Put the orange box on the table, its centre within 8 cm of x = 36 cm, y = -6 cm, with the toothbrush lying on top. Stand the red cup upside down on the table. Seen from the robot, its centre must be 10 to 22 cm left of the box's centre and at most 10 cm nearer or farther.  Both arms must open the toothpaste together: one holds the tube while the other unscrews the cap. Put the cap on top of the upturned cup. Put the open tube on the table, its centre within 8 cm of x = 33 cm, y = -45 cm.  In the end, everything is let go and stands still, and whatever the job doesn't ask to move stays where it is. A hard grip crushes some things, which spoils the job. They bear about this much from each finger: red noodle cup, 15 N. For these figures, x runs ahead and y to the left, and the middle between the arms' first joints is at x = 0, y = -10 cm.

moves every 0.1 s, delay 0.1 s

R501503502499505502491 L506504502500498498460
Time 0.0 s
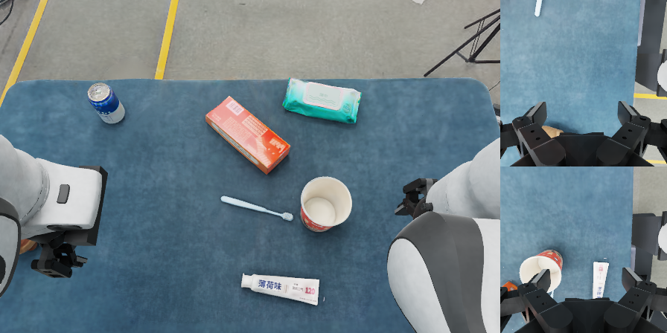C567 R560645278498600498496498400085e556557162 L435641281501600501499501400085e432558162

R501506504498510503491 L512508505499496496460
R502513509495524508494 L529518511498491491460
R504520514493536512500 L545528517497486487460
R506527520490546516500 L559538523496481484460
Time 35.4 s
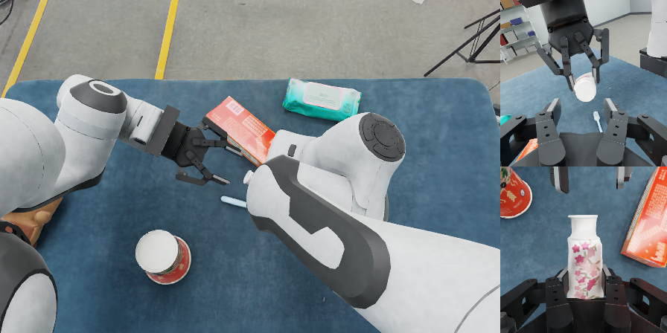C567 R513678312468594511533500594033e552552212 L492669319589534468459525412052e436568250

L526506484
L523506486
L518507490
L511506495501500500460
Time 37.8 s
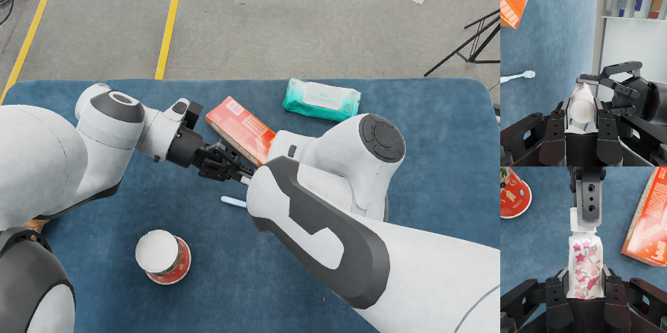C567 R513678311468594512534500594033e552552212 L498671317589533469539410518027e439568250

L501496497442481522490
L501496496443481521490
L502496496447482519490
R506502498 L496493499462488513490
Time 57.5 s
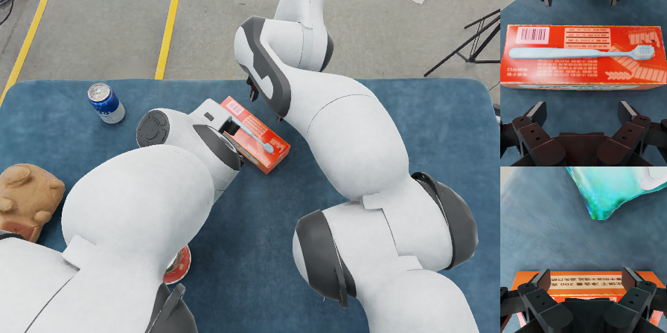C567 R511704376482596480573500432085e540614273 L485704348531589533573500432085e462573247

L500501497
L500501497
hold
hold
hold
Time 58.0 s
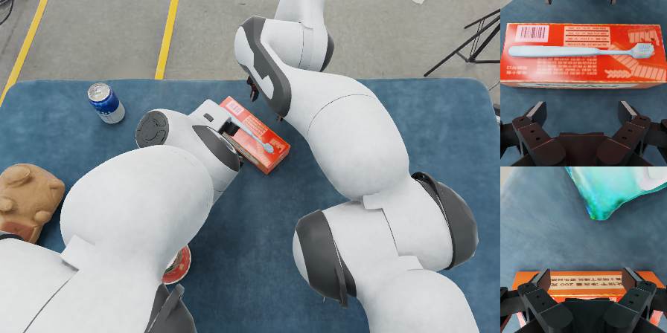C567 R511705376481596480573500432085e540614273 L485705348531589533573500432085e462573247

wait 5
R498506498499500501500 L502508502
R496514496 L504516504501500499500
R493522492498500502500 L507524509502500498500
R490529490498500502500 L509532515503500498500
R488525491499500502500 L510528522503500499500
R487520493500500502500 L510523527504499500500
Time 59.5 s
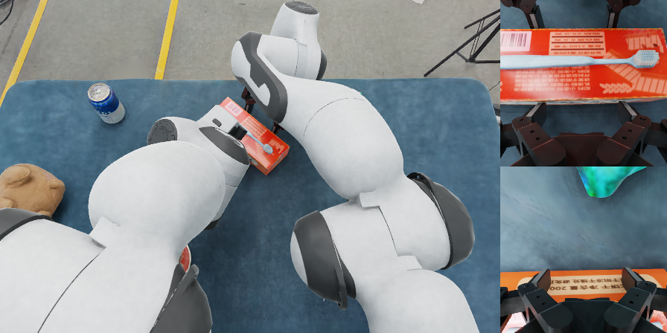C567 R506712370478594475573499431085e539614273 L491711350535587534572498431085e464579252

R487504492 L508508523503498500500
R488503493 L508507522503498500500
R488497493 L508500521503499499500
R488492493 L508494521503499499500
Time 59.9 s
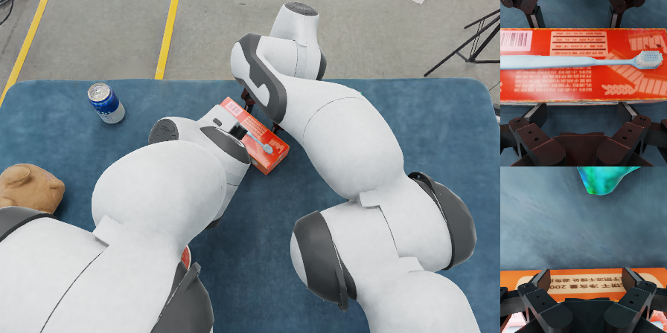C567 R506712370478594476573499431085e539612273 L491712351535587535572499431085e464579253

R487483491 L508486519
R487475489499500501500 L508477518
R488475480498503502500 L507474510502502500500
R488478470497505503500 L507472501501504500500
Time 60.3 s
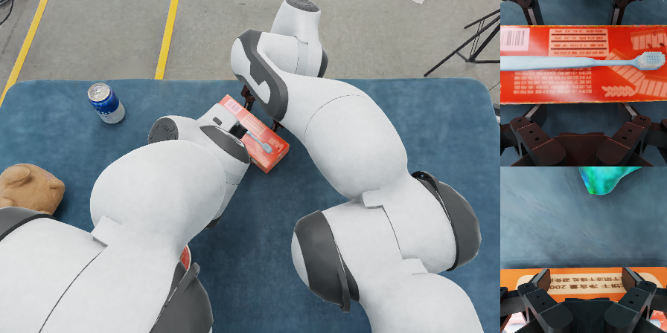C567 R506707370477595477572501431085e539608272 L491710352535587535571500430085e464578252

R488486453495509504500 L506476485500508501500
R488493439494512504500 L505480472498511501500
R488498423493516505500 L505484457497515502500
R488499412493519506500 L505485447497519502500
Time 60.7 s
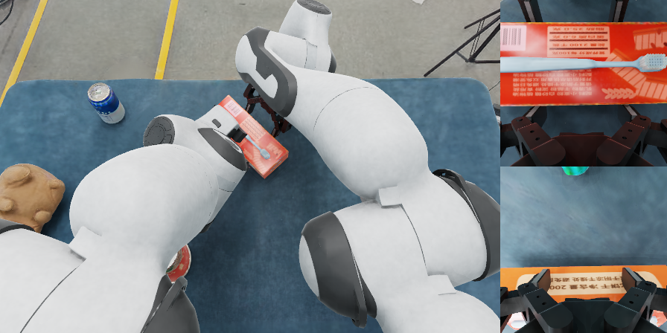C567 R506705358469592477563502423085e540594265 L489708342534589529563501422085e461572247

R488498403493522507500 L505485440497522502500
R489496398493524508500 L507485435497524502500
R489496395493525508500 L510485432497525502500
R490496395494525508500 L512485430497525503500
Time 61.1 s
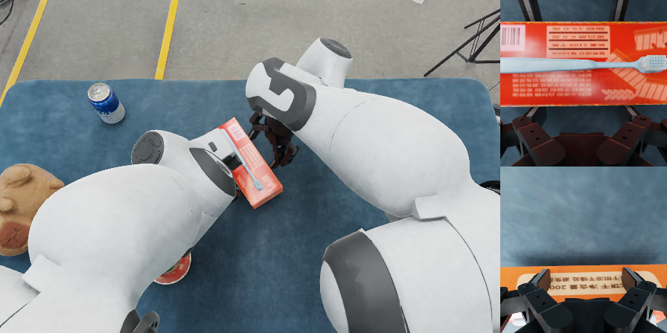C567 R506706338458588479547501412085e542579256 L486708325534592519547501412085e458566241

R488493398496524508500 L514484432498524503500
R488491402497523508500 L515482434499524502500
R487490409498521508500 L516483439499522502500
R486490415499520509500 L517484443500521502500
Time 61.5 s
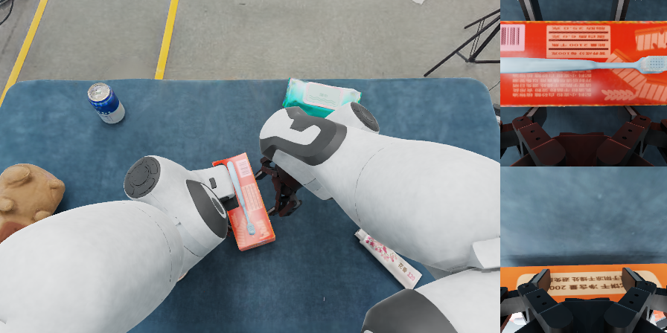C567 R507708308446583488521500402085e546566242 L484708301531595506522499402085e453560231

R485493429500517508500 L518488453500518501500
R485496441500514507500 L519492462501515501500
R484501460500509505500 L520498477502511500500
R483506475500506504500 L519503488502507500500
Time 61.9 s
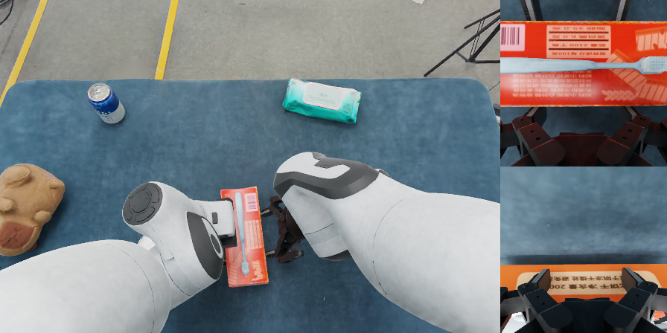C567 R508710290440580496506499400085e547560234 L484709286529596499506497400085e452557226

R483508489501503503500 L519506500503504499500
R482510498501501503500 L519509507503501498500
R483509503 L519508511503500498500
R482510506 L519508513
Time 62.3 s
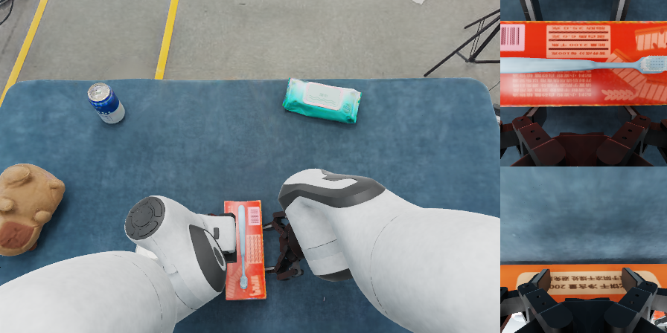C567 R508712286440580498503500400085e547560234 L484712283529596500503499400085e452557226

R483508507 L520506514
R482506508 L519505514
R486505508 L515504514
R490504508500498501500 L511503514501499500500
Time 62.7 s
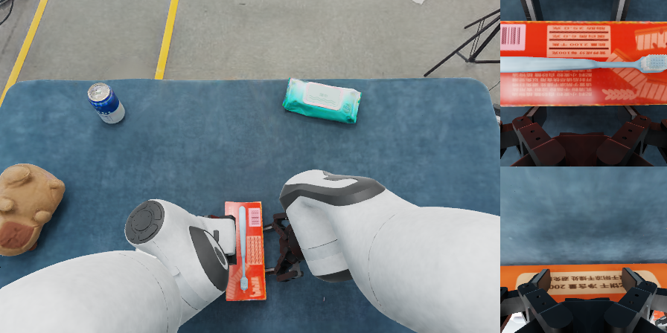C567 R508712286439580499503500400085e547560234 L484712283529596500503499400085e453558227

R501500509500498499500 L501499514500499502500
R511496509500498497500 L491496513500499503500
R514479509 L489480513500498503500
R515462509 L490465511500497502500
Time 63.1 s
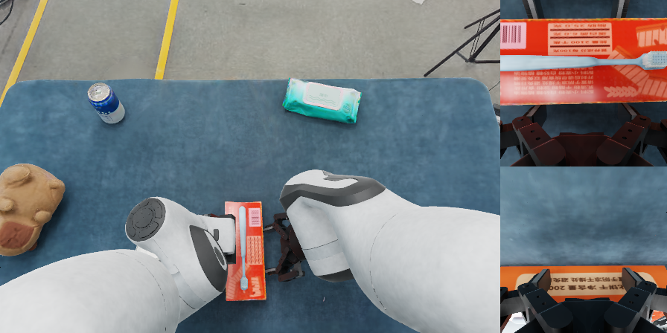C567 R510711286441581496506500400085e549558231 L482710286526597500501499400085e450556224

R516440509 L492447507500497501500
R515423507 L495433502500497499500
R514418504 L496426498500496498500
R514420502 L495424496500496498500
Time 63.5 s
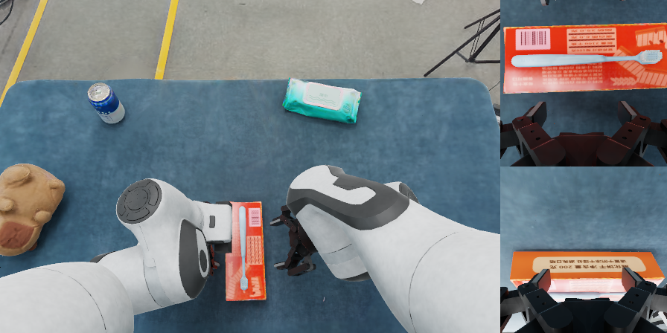C567 R514696288442581496506500400085e552554219 L481697288525597500500500400085e441553215

R512436500 L493435495500496498500
R510451499 L492447496500496499500
R507470500 L493467497500496500500
R505483501 L495482498499496501500
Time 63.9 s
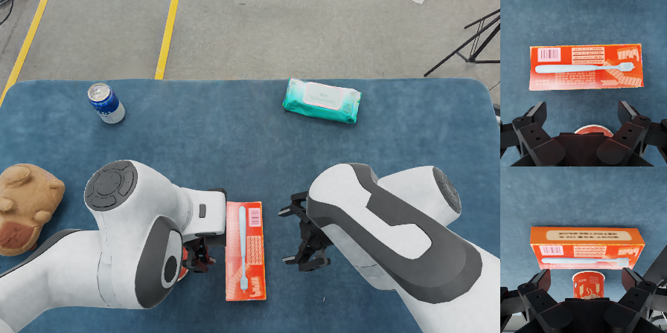C567 R516680287441581498505502400085e556550203 L480679287528596501501501400085e429550201

R504491503 L496492499499496502500
R503495504 L497498501499497502500
R503495505 L497499502499497502500
R503495506 L497498503499497502500
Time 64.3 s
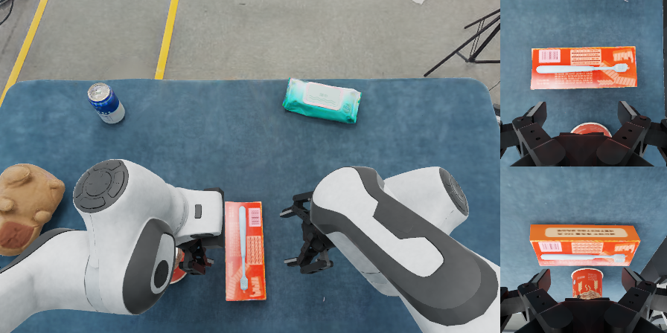C567 R516680286442581498505501400085e556550200 L480678286528596501501500400085e427550198

R502494507 L497498504499497502500
R501494507 L498498504499497502500
R499496506 L499497503
R499498503 L501497503
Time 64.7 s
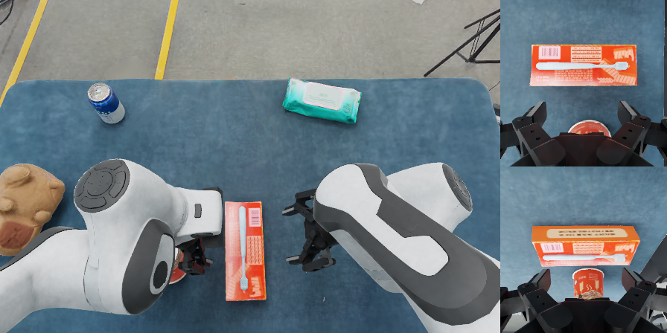C567 R517678288442581498504500400085e557550200 L479678286526597501504500400085e427550197

L501497503
L501498502
hold
hold
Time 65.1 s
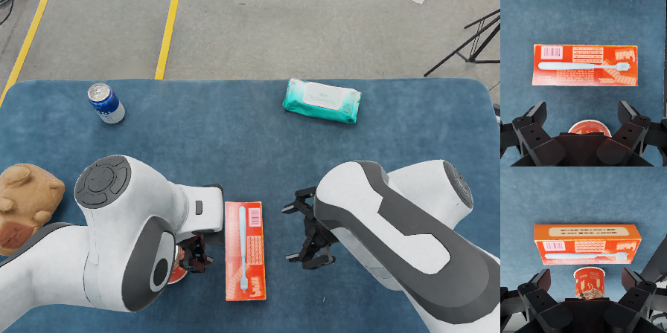C567 R517678288442581498504500400085e557550200 L479677287526597501505499400085e427550197

hold
hold
hold
hold
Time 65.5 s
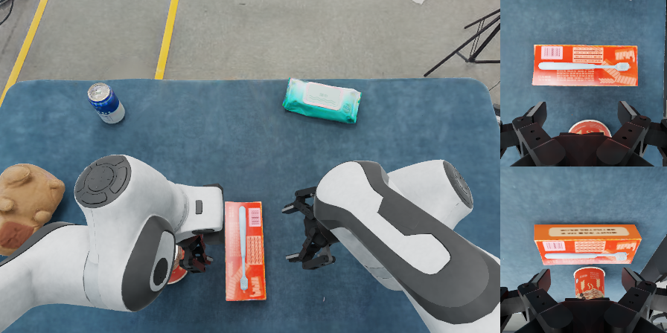C567 R517678288442581498504500400085e557550200 L479677287526597501504499400085e427550197

hold
hold
hold
hold
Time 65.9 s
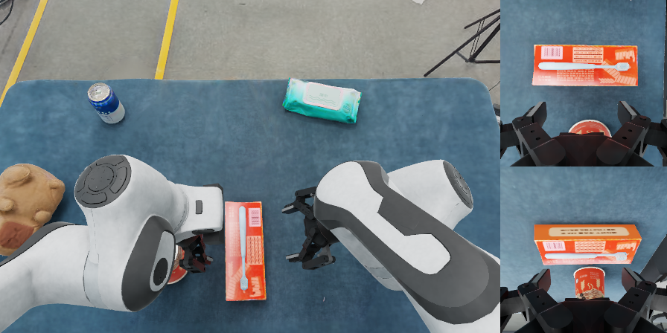C567 R517678288442581498504500400085e557550200 L479677287526597501504499400085e427550197

hold
hold
hold
hold
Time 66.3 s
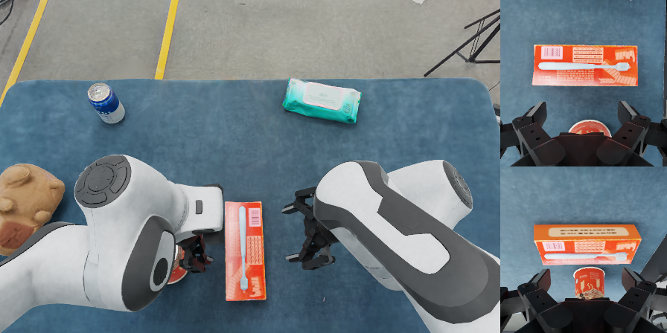C567 R517678288442581497504500400085e557550200 L479677287526597501504499400085e427550197

done
